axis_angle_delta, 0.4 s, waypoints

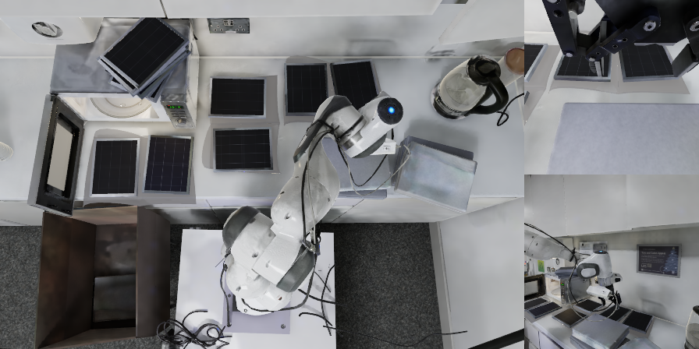R 473 -310 193, 25 3 -97, 8 -100 -1, 88. Camera -14 3 1410, 25 -1 -97, 3 -100 2

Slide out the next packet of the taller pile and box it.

position: 1.5 -0.6 -3.5; rotation: -0.40 -0.80 0.44 0.7
